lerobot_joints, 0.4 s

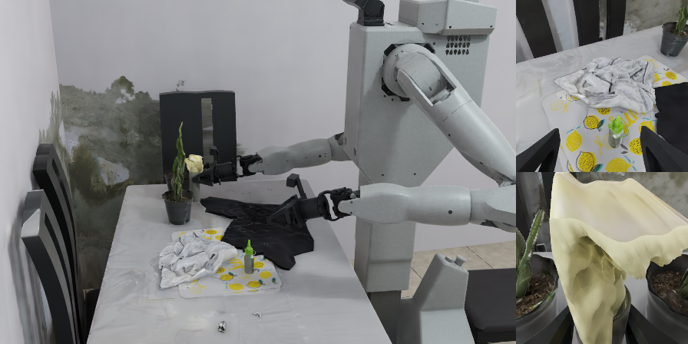R joints 3 -26 11 93 -27 -5 -10, 647 -308 128, 98 2 -19, 2 -100 0, 39. L joints -38 38 10 -128 31 18 13, 419 274 222, 83 -44 -34, -47 -88 0, 64. Camera 619 1800 914, -9 -93 -34, -100 10 0
{"right_j1.pos": 3.5, "right_j2.pos": -26.3, "right_j3.pos": 10.8, "right_j4.pos": 93.3, "right_j5.pos": -27.4, "right_j6.pos": -5.4, "right_j7.pos": -10.3, "right_grip.pos": 43, "left_j1.pos": -38.1, "left_j2.pos": 37.7, "left_j3.pos": 10.1, "left_j4.pos": -128.2, "left_j5.pos": 30.6, "left_j6.pos": 18.0, "left_j7.pos": 13.2, "left_grip.pos": 71}

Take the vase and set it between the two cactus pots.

{"right_j1.pos": -5.3, "right_j2.pos": -22.5, "right_j3.pos": 12.4, "right_j4.pos": 80.5, "right_j5.pos": -24.5, "right_j6.pos": -1.6, "right_j7.pos": -7.0, "right_grip.pos": 0, "left_j1.pos": -40.6, "left_j2.pos": 35.6, "left_j3.pos": 11.8, "left_j4.pos": -129.5, "left_j5.pos": 30.2, "left_j6.pos": 19.6, "left_j7.pos": 11.6, "left_grip.pos": 72}
